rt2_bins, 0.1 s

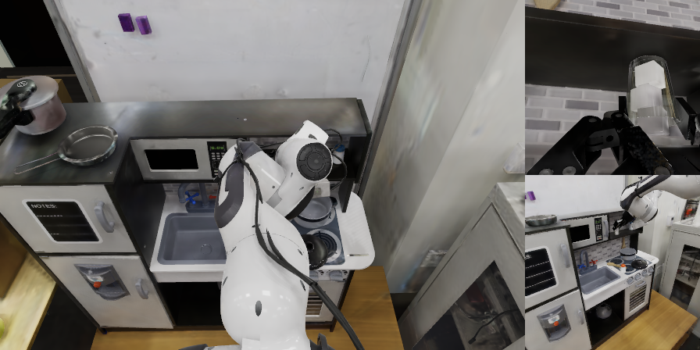R 853 -145 256, 75 6 -66, -8 100 0, 48. Camera 148 -32 940, 68 -6 -73, -10 -100 -1

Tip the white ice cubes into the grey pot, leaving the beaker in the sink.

0 116 128 131 128 129 131 232
